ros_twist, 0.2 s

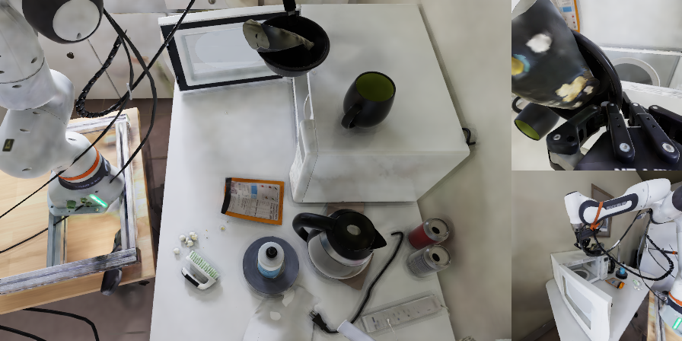R 614 157 405, 17 -41 -90, 27 89 -36, 12. Camera 357 -515 960, 11 45 -89, 97 -24 0

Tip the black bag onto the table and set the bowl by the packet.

twist: {linear: {x: -0.057, y: -0.090, z: 0.001}, angular: {x: 0.04, y: 0.05, z: 0.02}}
gripper: {position: 0.000}
